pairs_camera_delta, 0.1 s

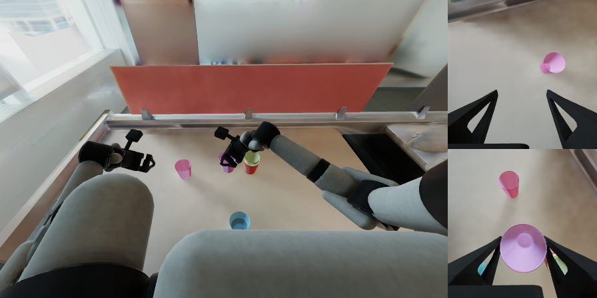R 11 34 698, -52 42 75, 40 -65 64, 74. L -327 52 683, 16 18 97, 96 19 -19, 89. Base. Camera 706, -1 -70 -72

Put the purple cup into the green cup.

R: position x=+38 y=-29 z=+3 rotation rx=+0.5 ry=+0.0 rz=-0.1 grip=-11 | L: position x=+0 y=+0 z=+0 rotation rx=+0.1 ry=-0.1 rz=+0.0 | base forward=+0 left=+0 turn_left=+0.0
